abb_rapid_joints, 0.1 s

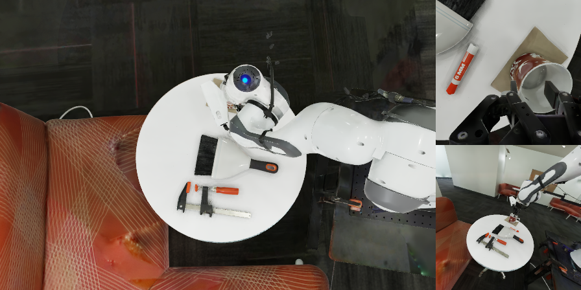R joints 16 34 -32 -118 25 151 116, 590 -189 121, 8 -11 -99, 52 -85 14, 44. Camera 578 179 1422, 3 -16 -99, -99 -15 -1
MoveAbsJ [16.4,33.9,-32.1,-117.6,25.1,151.0,115.6], vmax, fine, tool0;
g_MoveTo 44.2;

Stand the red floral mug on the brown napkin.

MoveAbsJ [22.5,25.2,-39.1,-120.3,18.2,143.8,120.7], vmax, fine, tool0;
g_MoveTo 43.8;
